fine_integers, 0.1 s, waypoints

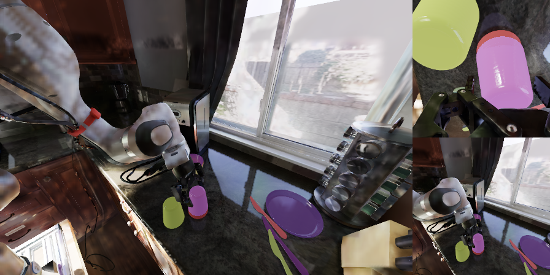R 455 -169 74, 8 -40 -91, 98 21 0, 81. Camera 218 -415 504, 67 57 -48, 65 -76 0
45452,-16908,7360,17577,21720,-3724,8068

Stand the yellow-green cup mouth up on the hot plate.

44982,-16144,9985,17433,21787,-3808,8094
